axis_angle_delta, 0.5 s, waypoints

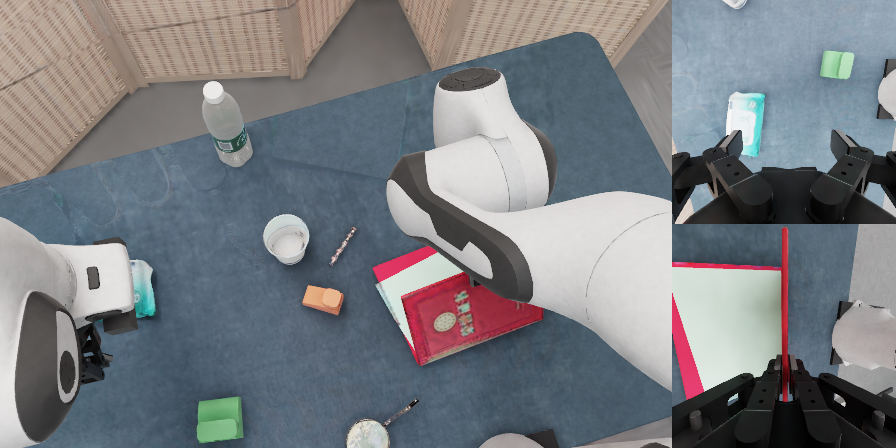R 309 -251 162, -50 -5 -86, -86 -9 51, 6. L 333 247 318, 2 3 -100, -100 1 -2, 85. Camera 154 0 1050, 30 -7 -95, -24 -97 0

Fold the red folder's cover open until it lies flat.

right position: 1.7 -3.9 2.4; rotation: 0.16 -0.85 0.51 20.3; gripper: 0.0
